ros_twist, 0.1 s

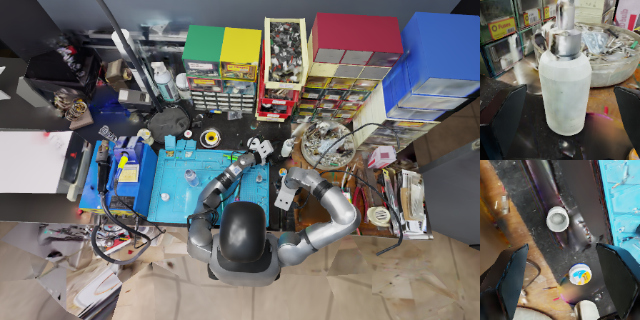R 220 -145 69, -1 2 -100, 35 94 1, 54. L 385 -135 67, 42 -90 -13, -91 -42 0, 71. Camera -30 11 1007, 36 2 -93, 5 -100 0

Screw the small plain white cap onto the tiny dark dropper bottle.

right_twist: {linear: {x: -0.014, y: -0.004, z: -0.019}, angular: {x: 0.00, y: 0.06, z: -0.07}}
right_gripper: {position: 0.054}
left_twist: {linear: {x: -0.004, y: 0.000, z: -0.002}, angular: {x: 0.00, y: 0.00, z: 0.00}}
left_gripper: {position: 0.072}
